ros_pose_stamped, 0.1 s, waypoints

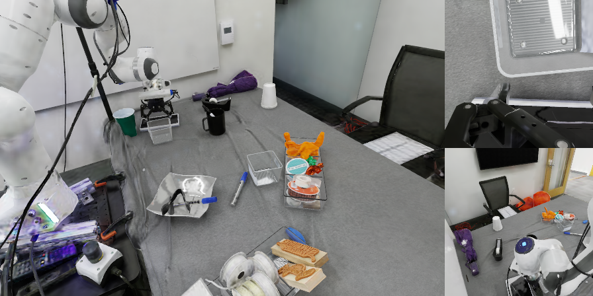R 426 407 39, -8 -17 -98, -96 27 3, 84. Camera 252 -727 635, 33 75 -57, 89 -44 -7
pose: {position: {x: 0.4256, y: 0.4070, z: 0.0390}, orientation: {x: 0.603, y: -0.792, z: 0.043, w: 0.081}}
gripper: {position: 0.0842}

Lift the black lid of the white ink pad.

pose: {position: {x: 0.4286, y: 0.4053, z: 0.0162}, orientation: {x: 0.594, y: -0.798, z: 0.055, w: 0.079}}
